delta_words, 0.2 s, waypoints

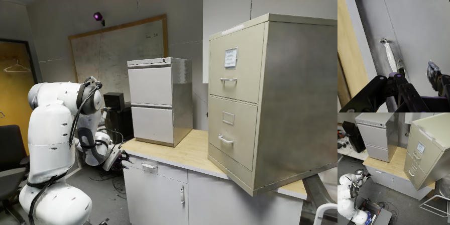R -279 589 963, 62 68 39, -57 74 -37, 40. Camera 586, -1 24 97, 100 5 0

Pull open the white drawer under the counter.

R right 4 down 18 away 40 tipaway 3 ccw 6 tipright 7 close 1
